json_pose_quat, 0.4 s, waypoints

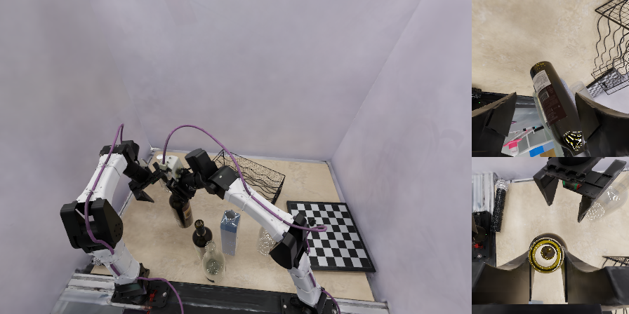R 271 203 286, 9 85 -52, 99 -11 -1, 35. L 322 306 200, 16 -32 -93, 66 -67 34, 87. Camera -94 -27 873, 70 3 -72, 8 -100 3
{"right": {"position": [0.271, 0.203, 0.286], "rotation": [0.329, -0.650, -0.580, -0.364], "gripper": 0.035}, "left": {"position": [0.322, 0.306, 0.200], "rotation": [0.182, 0.913, 0.366, 0.015], "gripper": 0.087}}

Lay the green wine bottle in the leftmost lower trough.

{"right": {"position": [0.271, 0.202, 0.285], "rotation": [0.329, -0.651, -0.581, -0.363], "gripper": 0.000}, "left": {"position": [0.294, 0.276, 0.202], "rotation": [0.223, 0.830, 0.499, -0.110], "gripper": 0.088}}
